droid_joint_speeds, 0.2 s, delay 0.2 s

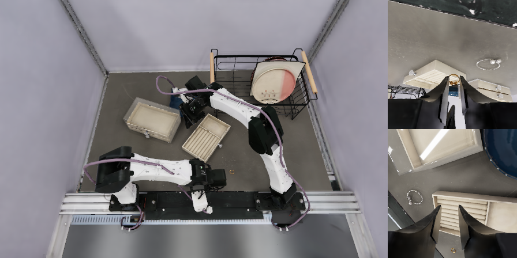R joints 42 126 111 -50 -21 1, 327 68 109, 3 54 -84, 71 -60 -36, 30. L joints -84 94 61 -55 -13 84, 104 34 75, 22 0 -98, -20 98 -5, 20. Camera -160 18 946, 48 3 -88, 0 -100 -3

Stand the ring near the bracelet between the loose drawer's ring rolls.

[0.04, 0.06, 0.00, -0.45, -0.46, -0.49, 0.71, -0.14, -0.15, -0.28, 0.15, -0.29, 0.25, 0.83]
